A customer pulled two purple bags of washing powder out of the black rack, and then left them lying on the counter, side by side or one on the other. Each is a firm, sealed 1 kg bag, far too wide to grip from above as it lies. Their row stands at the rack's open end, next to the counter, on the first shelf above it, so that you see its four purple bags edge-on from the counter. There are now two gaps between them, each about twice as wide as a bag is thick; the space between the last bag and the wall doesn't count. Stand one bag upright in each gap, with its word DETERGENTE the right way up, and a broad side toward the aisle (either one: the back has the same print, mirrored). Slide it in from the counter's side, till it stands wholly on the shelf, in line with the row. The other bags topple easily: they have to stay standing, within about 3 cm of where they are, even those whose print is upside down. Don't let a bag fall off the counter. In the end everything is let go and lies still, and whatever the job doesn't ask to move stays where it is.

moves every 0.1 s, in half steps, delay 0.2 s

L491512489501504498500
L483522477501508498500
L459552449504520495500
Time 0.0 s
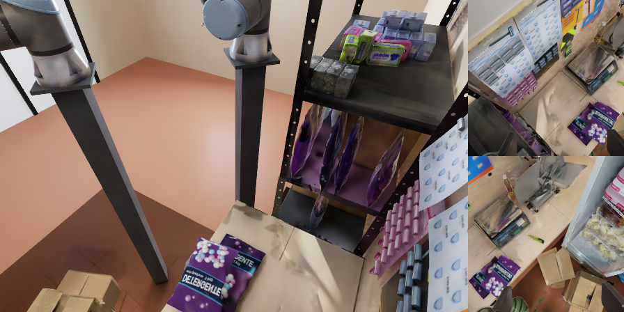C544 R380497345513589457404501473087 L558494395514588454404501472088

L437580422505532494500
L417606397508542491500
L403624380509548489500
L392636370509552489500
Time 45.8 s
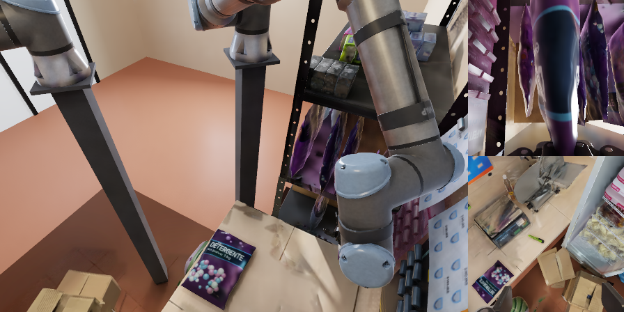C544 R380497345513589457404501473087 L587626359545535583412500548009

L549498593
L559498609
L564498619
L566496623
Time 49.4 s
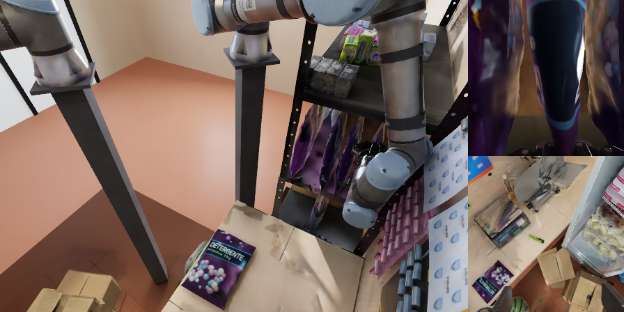C544 R380497345513589457404501473087 L616633410548497587412500548008

L499508510500498500514
L499506507500498500513
L498506506500498500513
L496506505500498500513
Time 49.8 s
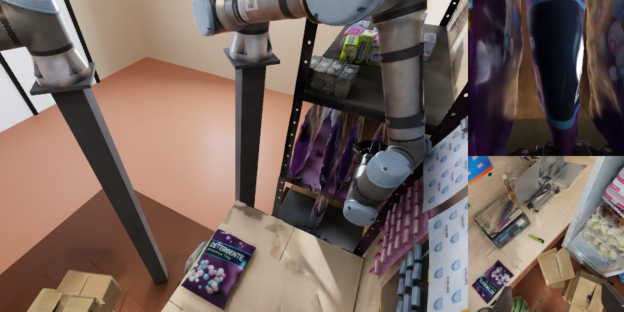C544 R380497345513589457404501473087 L617633411548497588412500548008

L496506505502500501509
L497504503
hold
hold
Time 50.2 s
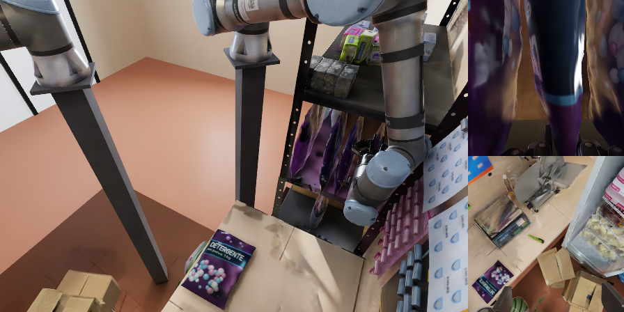C544 R380497345513589457404501473087 L616634412548497588412500548021

hold
hold
hold
hold
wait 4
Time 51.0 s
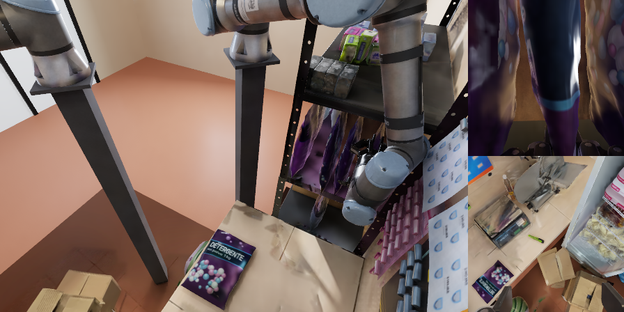C544 R380497345513589457404501473087 L616634412548497588412499548021

L497500492
L492500485
L482500466
L472500450
L454502418495500503500
L439502390490500505500
L423504365482500508500
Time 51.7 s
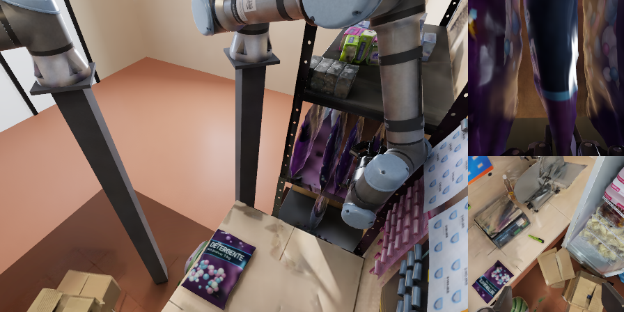C544 R380497345513589457404501473087 L614634409548497588412499548021

L412506348477500512500
L396520345466500518500
L382532343458500522500
L364552351445500530500
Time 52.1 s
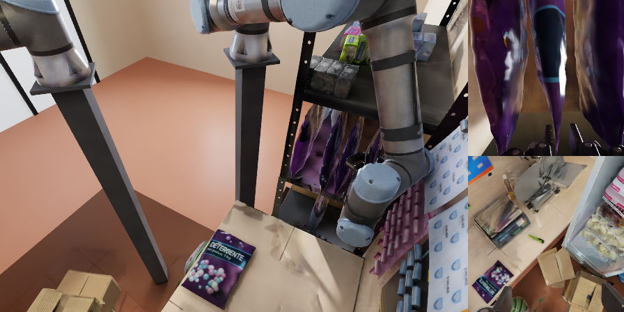C544 R380497345513589457404501473087 L606635394548503588412499548021

L348568358436500535500
L337582365430502538500
L331588368428502541500
L335598376432512545500
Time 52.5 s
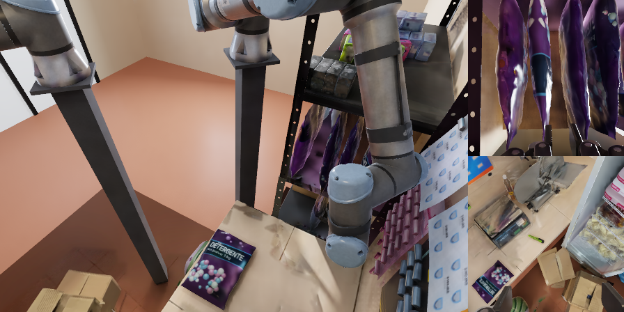C544 R380497345513589457404501473087 L590640377546526585412500548021

L338606384437520549500
L346618399447536552511
L353626413456548554511
L364638428466564558520
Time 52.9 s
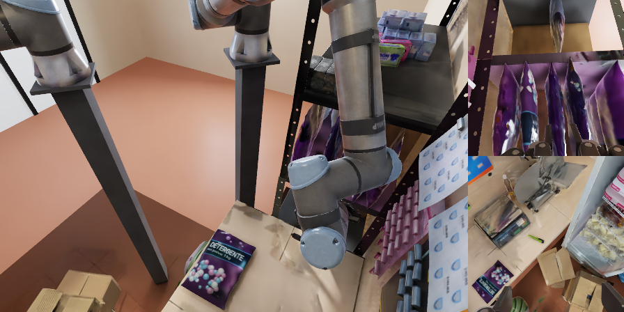C544 R380497345513589457404501473087 L571652362541556572414497551021

L369646440474576557520
L373654451479586558523
L376658457480590557518
L376660460483594557523
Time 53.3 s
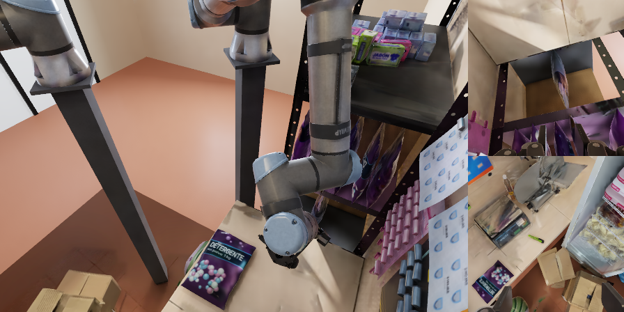C544 R380497345513589457404501473087 L554668353540576552430488571034

L378660461483594557518
L377662462483594557522
L377662462483594557518
L377662462483594557522
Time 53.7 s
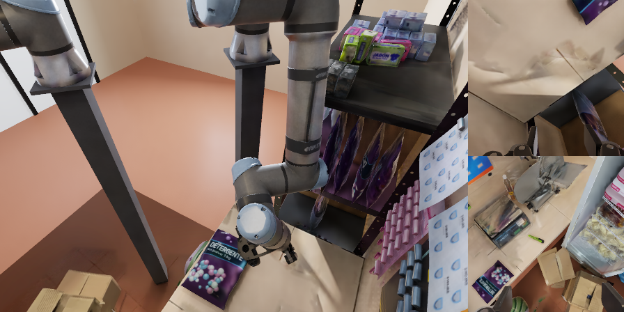C544 R380497345513589457404501473087 L539687348535588531465482592053

L377660462481596555518
L379656462481594555521
L383652465483590554518
L401626470485576545515
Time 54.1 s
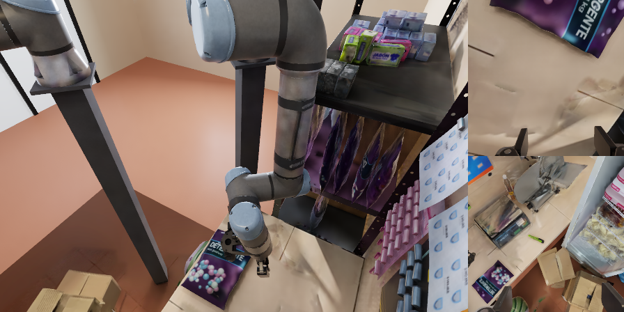C544 R380497345513589457404501473087 L524707343522597513507485599070

L422600477487560536511
L449566485490540523507
L470540492494524513500
L484522494496512507500
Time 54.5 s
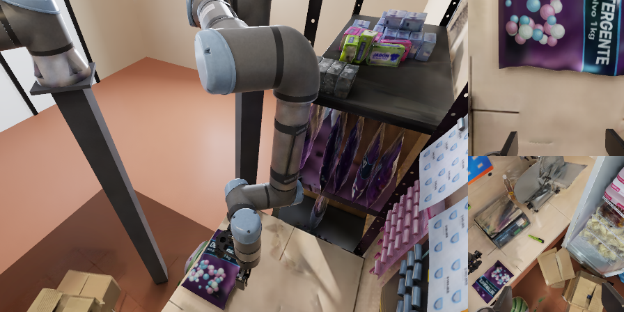C544 R380497345513589457404501473087 L512722340504600503541496591086

L493512496499506504500
L497506497
L498504499
hold
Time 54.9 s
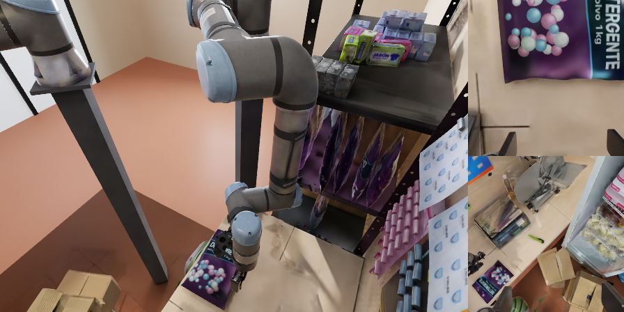C544 R380497345513589457404501473087 L509726339500600501548499588088

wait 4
L502516501
L501534498
L503582497
L503624497
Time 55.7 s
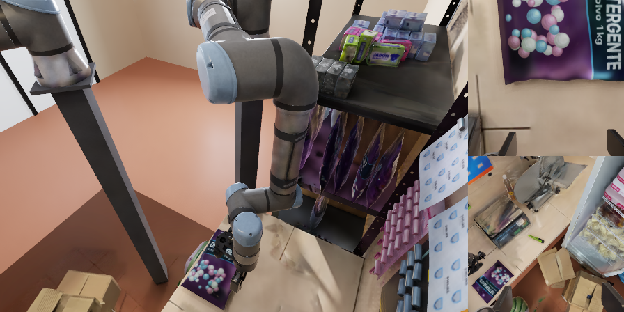C544 R380497345513589457404501473087 L509727339499600501549500587088

L503652497
L503666497
L501662498
L503654500
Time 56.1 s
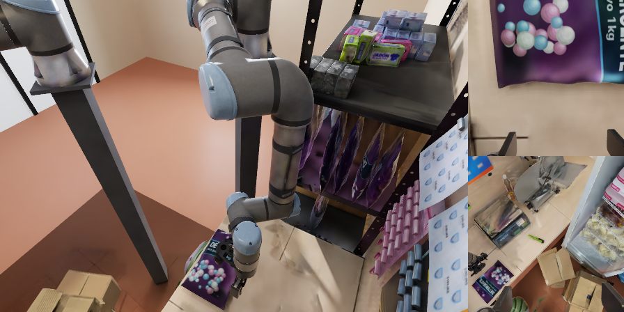C544 R380497345513589457404501473087 L509740338499600501548500587088

L496638505
L491624508
L469590518
L448558527
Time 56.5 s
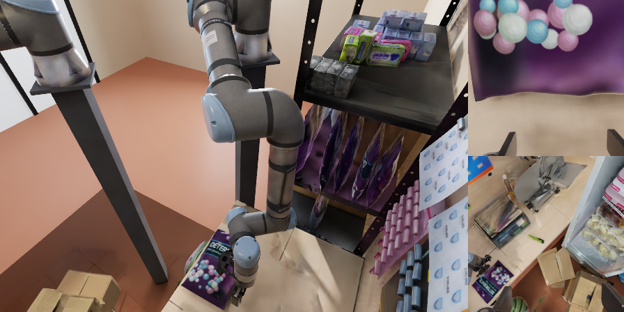C544 R380497345513589457404501473087 L509758338499600501548500588088

L427532532498508499500
L415516535498514499500
L408508534498518499500
L405504537500522500500
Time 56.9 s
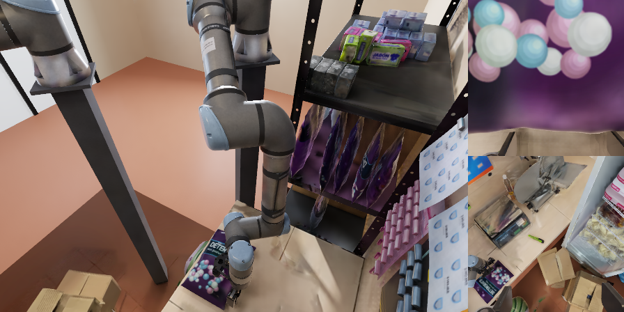C544 R380497345513589457404501473087 L504767341500600501549500587088

L406502538500522500500
L408500539500524500500
L424500533500520500500
L438498526500516500500
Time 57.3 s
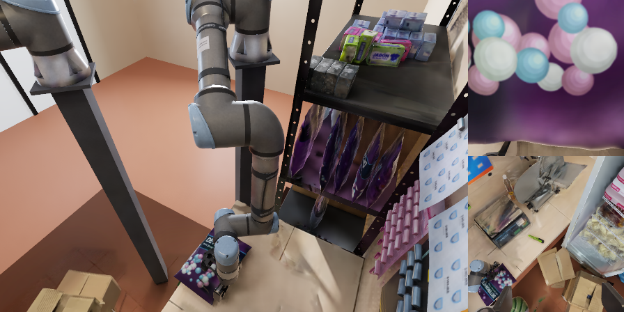C544 R380497345513589457404501473087 L494768345500600500556500583088

L463480513500510500500
L479462503500506500500
L495416496498502499500
L505376491497498500500
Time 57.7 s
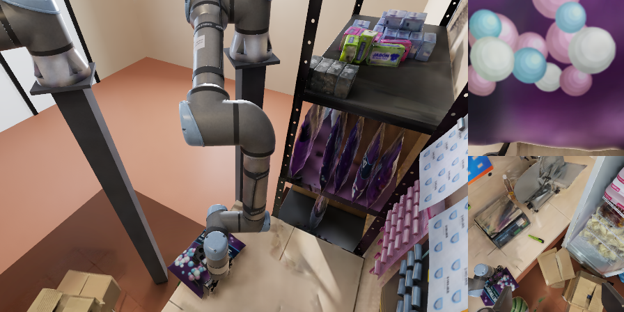C544 R380497345513589457404501473087 L486768349500600501561499579088

L502358504493480499500
L494352519486464498500
L482366542479442497500
L471380565474426496500
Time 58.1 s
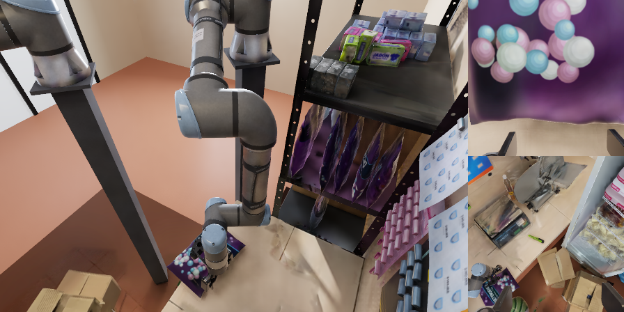C544 R380497345513589457404501473087 L486756349500600500560500580088

L459396581470412495500
L454406590469404497500
L451412597466398497500
L449414599464396496500
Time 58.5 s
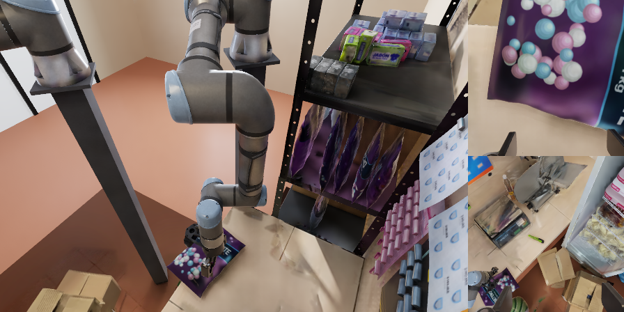C544 R380497345513589457404501473087 L483742356503600491535507593088

L448416600463394497500
L449416602463394497500
L448418603463394497500
L448418603463394497500
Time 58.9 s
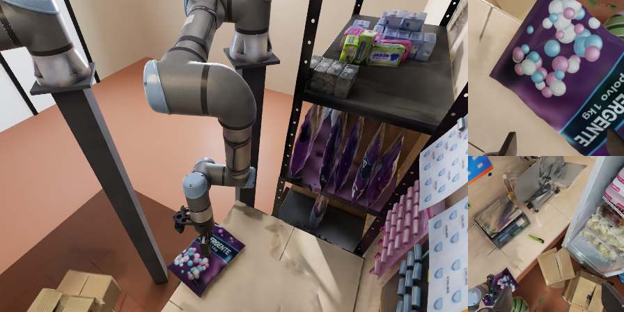C544 R380497345513589457404501473087 L477732369512597481494520598088

L449420602463396497500
L452422599464398496500
L459434581469416497500
L468446565476432498500
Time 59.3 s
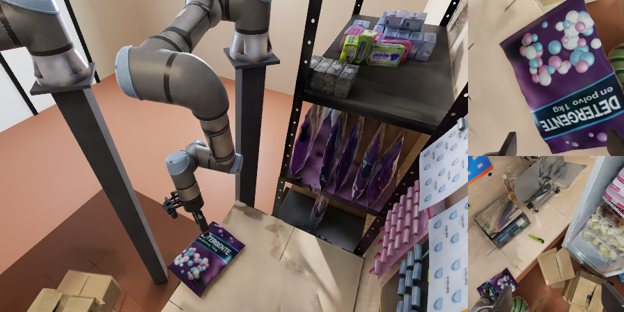C544 R380497345513589457404501473087 L471723381523594474453534582088

L478462541483456498500
L485476524490474499500
L492486512494486500500
L493492505497494500500
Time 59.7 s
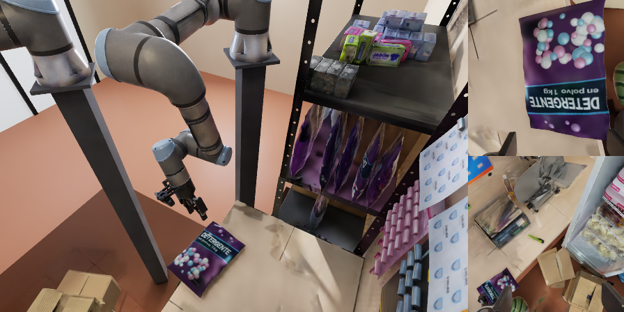C544 R380497345513589457404501473087 L467717390533591473432542560088

L497494500
L497494500
L498496499
hold
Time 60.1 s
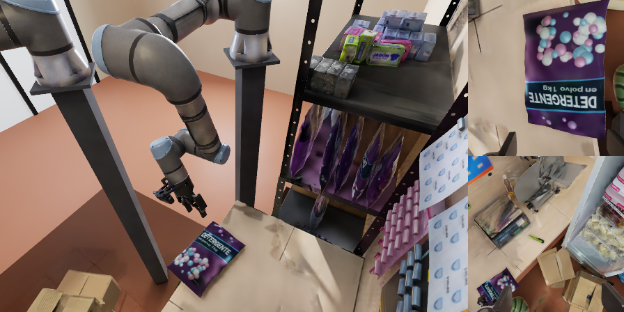C544 R380497345513589457404501473087 L466716391534590473430543556088

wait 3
L492516493495500493500
L486532488489500485500
L467578477475500468500
L452618470464500453500
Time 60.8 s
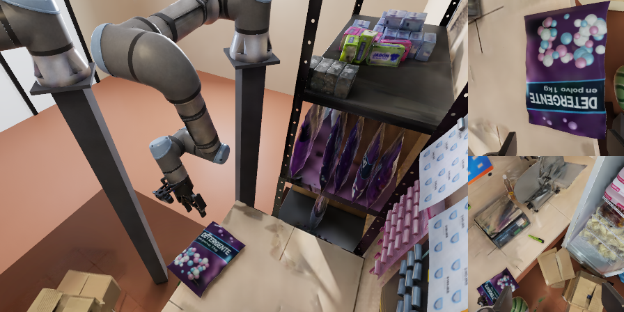C544 R380497345513589457404501473087 L465715391534590472430544556088

L436654458451500437500
L424676450444500428500
L424686453444500430500
L429688457447500436500
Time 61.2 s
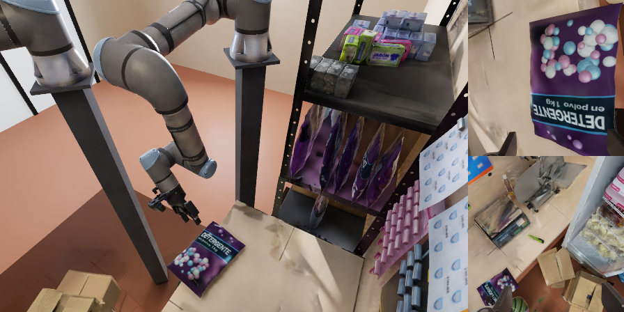C544 R380497345513589457404501473087 L461728386549578462439563549088

L451674468460502452500
L474660478472502468500
L505622475484502481500
L533586471492500491500
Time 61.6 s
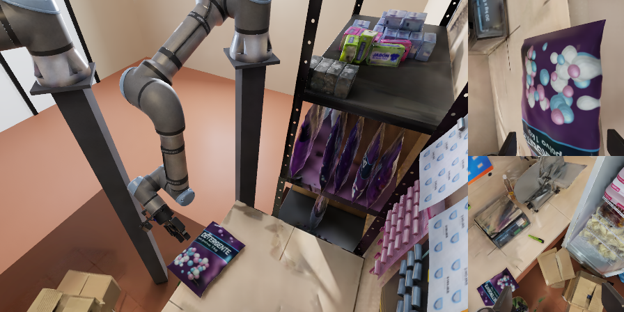C544 R380497345513589457404501473087 L452751380567553448459585533088

L553552463
L566530457
L560516462
L551508468
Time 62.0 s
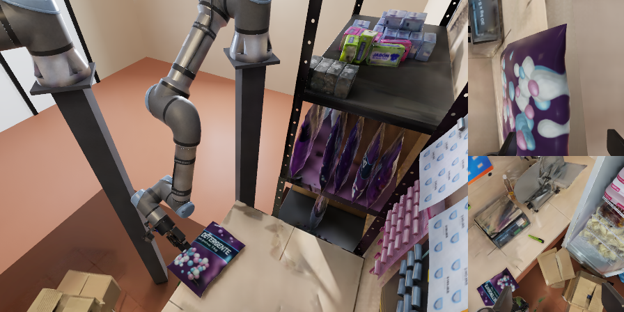C544 R380497345513589457404501473087 L454762377570546445464589528088

L537504479
L523504488
L515504495500500500460
L508504499500500500460
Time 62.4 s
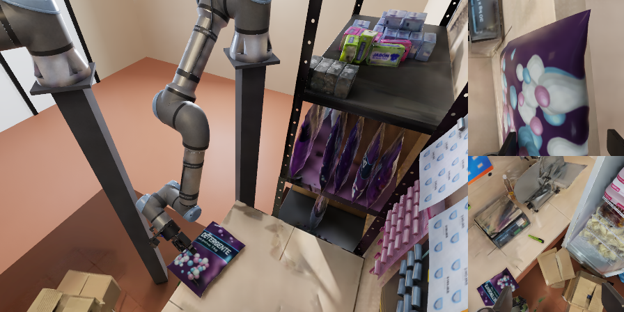C544 R380497345513589457404501473087 L460764372570546445464589528088

L507504501501500498460
L506502502
L505502504501500498460
L503502503500500500460
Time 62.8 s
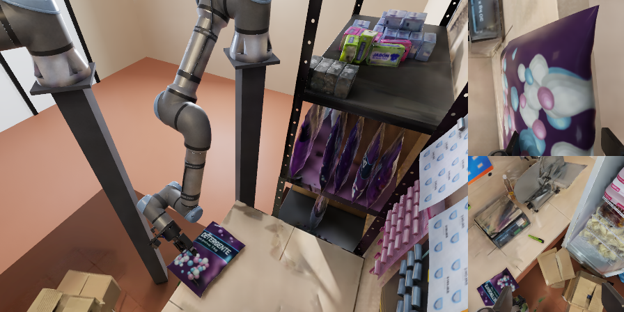C544 R380497345513589457404501473087 L461764372570546445464589528072

L502502501500500500460
L502502501500500500460
L502502501500500500460
L499500502500500500460
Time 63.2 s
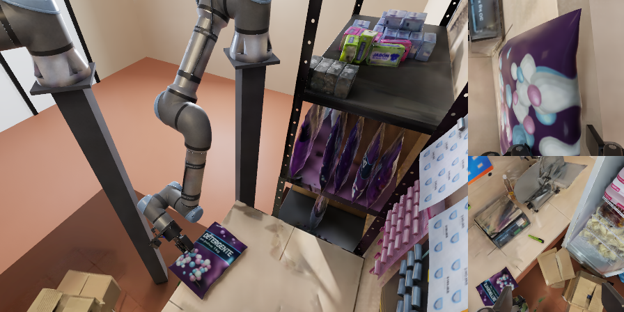C544 R380497345513589457404501473087 L461764372570546445464589528053

hold
hold
hold
hold
hold
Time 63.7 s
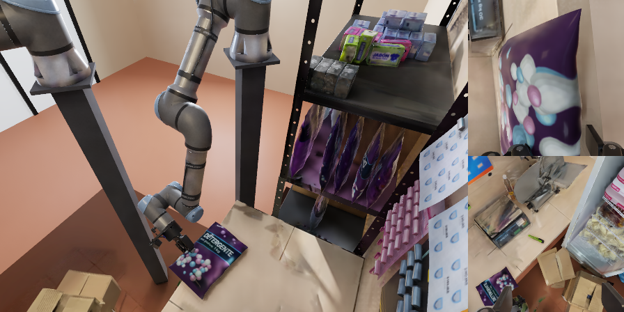C544 R380497345513589457404501473087 L462764372570545445464589528053

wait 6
L501490498
L501482498
L503454497
L505430497
L509404492503500503460
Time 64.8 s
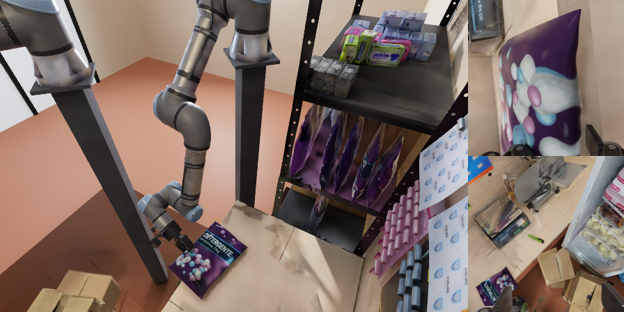C544 R380497345513589457404501473087 L461763372570546445464589529052

L515386489505500507460
L524374478516500522460
L533366471525500532460
L543368456538500548460
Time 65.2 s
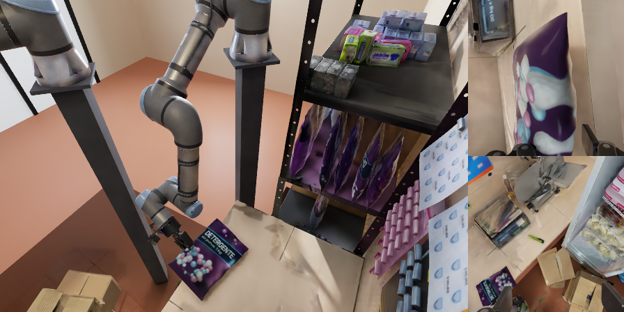C544 R380497345513589457404501473087 L462754371569548446463588530045

L553372445546500560461
L562386432552500568464
L566398420555500574465
L569414411555500577465
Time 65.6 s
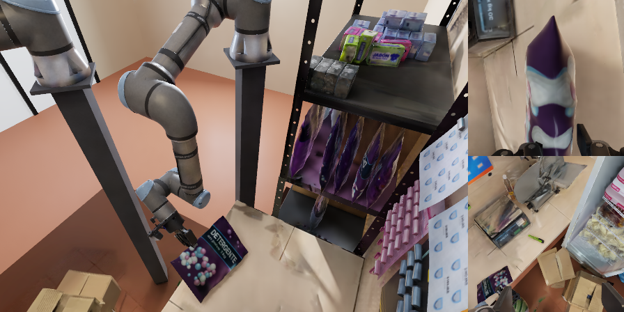C544 R380497345513589457404501473087 L466740367559567455448575542036

L572428404557500578490
L575444398557500578490
L577458395557500578490
L565482406549500566490
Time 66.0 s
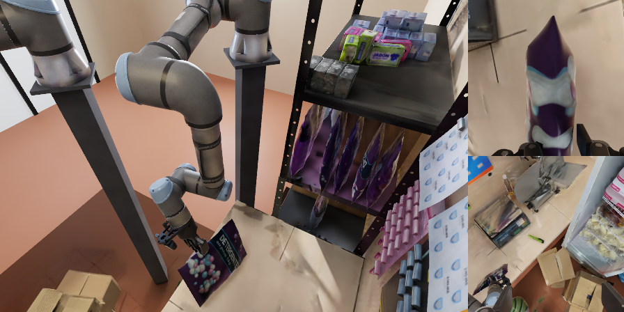C544 R380497345513589457404501473087 L474730356534590474429543556036

L555504418540498555490
L537512442526498538490
L524518463514498523490
L514512478506498511490
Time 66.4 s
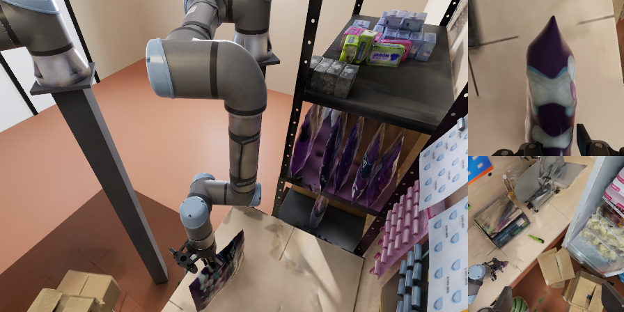C544 R380497345513589457404501473087 L481727345507600495422508562036

L509510489
L507508498
L504506501
L504504501501500498522
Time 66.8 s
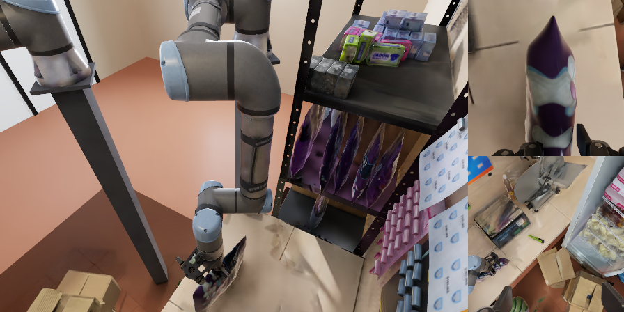C544 R380497345513589457404501473087 L483729342500600500421500562035

L503504503501500498522
L503504503501500498522
L503502503500500500522
L503502503500500500522
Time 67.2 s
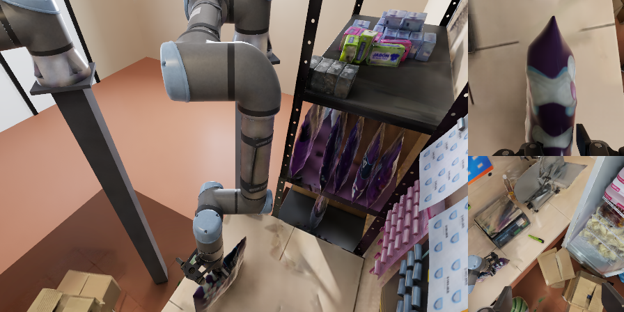C544 R380497345513589457404501473087 L483729341500600500421500562035

L502502504500500500507
hold
hold
hold
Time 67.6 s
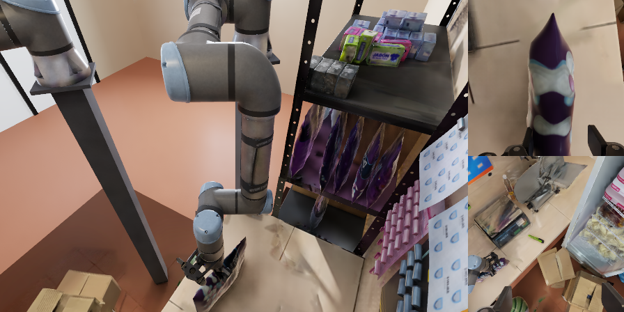C544 R380497345513589457404501473087 L484729341500600500421500562057

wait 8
L506502508499500502500
L516504519496500505500
L537512545489500509500
L556518572485500514500
L572526594481500516500
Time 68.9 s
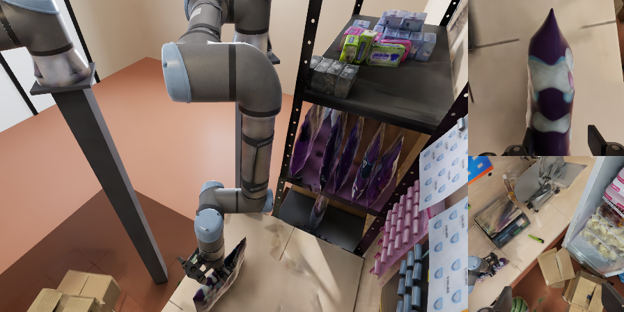C544 R380497345513589457404501473087 L484729343499600499421500562057

L582530607480500517500
L577534603484500513490
L571538595487500510490
L555532574492500506487
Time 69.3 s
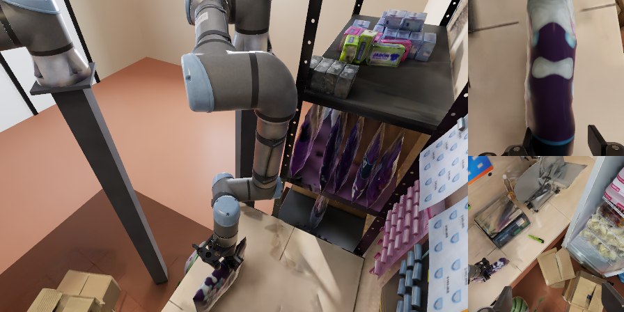C544 R380497345513589457404501473087 L492732352493599492421499562057

L540528555
L525518535499500502460
L516512522500500500460
L508506512500500500460
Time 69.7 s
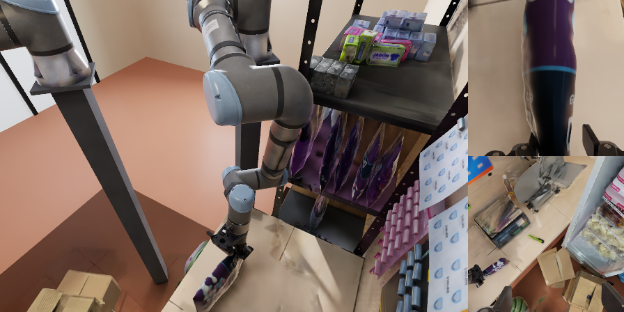C544 R380497345513589457404501473087 L500736362490599488421499562046

L503504508500500500460
L502502504500500500466
L500502503500500500480
L500502503500500500483
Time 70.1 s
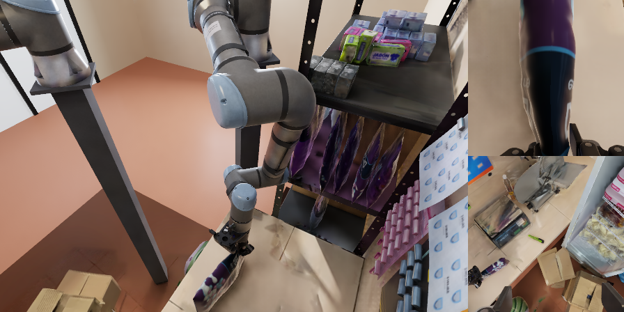C544 R380497345513589457404501473087 L501737363490599488421499562020

L500502503500500500484
L500502503500500500485
L500500503500500500485
hold
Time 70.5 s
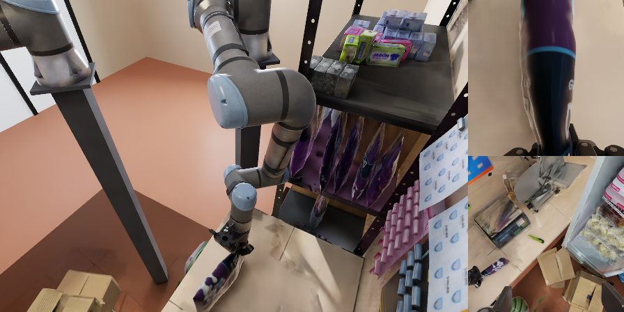C544 R380497345513589457404501473087 L501737363490599488421500562016

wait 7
L500490500505500497490
L500480500509500492490
L500450500522500484490
L500422494529500475490
L501402493539500467490
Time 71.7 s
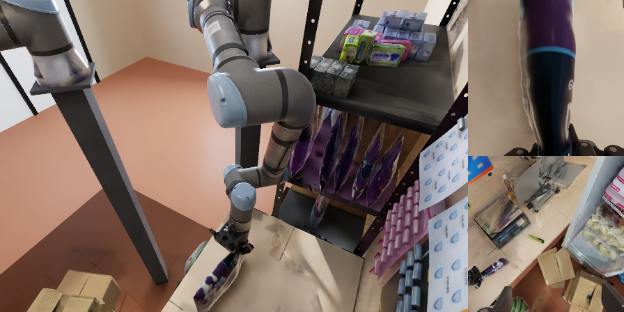C544 R380497345513589457404501473087 L501737365491599490421499562015

L501388493545498463490
L501386493551498459490
L501388493552498458490
L499396492553498456490
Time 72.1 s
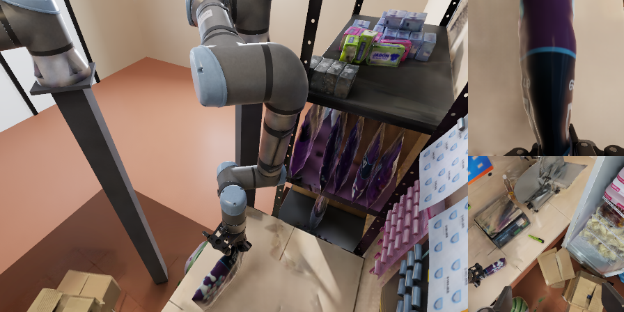C544 R380497345513589457404501473087 L501727365503600506421499562015

L501402490553498456490
L499412489553498456490
L499418489553496456490
L498424490555496458490
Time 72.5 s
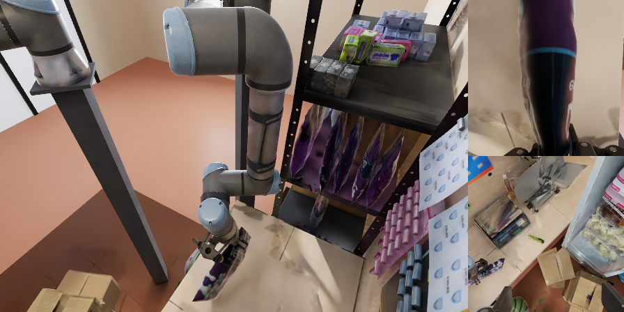C544 R380497345513589457404501473087 L501716365520594529420498560015

L498430490555496458490
L498426490555496458490
L497426492557494459490
L501414493555494460490
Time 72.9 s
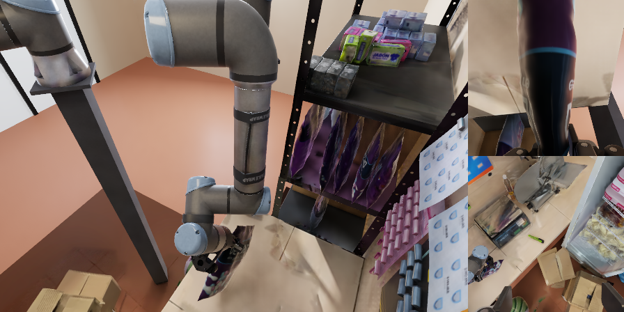C544 R380497345513589457404501473087 L501707365535580550419499559015

L504404493554492462490
L520388499543492468490
L537376503534492476490
L556364509523492483490
